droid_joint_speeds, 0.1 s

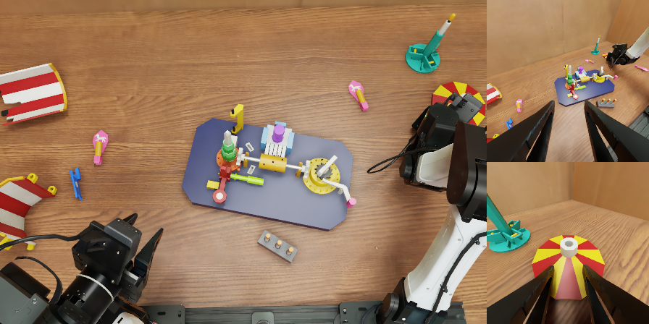R joints -15 126 46 56 27 11, 442 -454 27, 65 -66 -37, -70 -71 2, 41. L joints 52 28 52 -97 65 73, 141 181 279, 79 -45 -41, -50 -86 -2, 43. Camera 30 36 886, 33 -1 -94, -2 -100 0

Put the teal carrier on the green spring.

[0.03, -0.19, 0.27, -0.59, -0.18, -0.03, 0.54, 0.00, 0.00, 0.00, 0.00, 0.00, 0.00, 0.53]
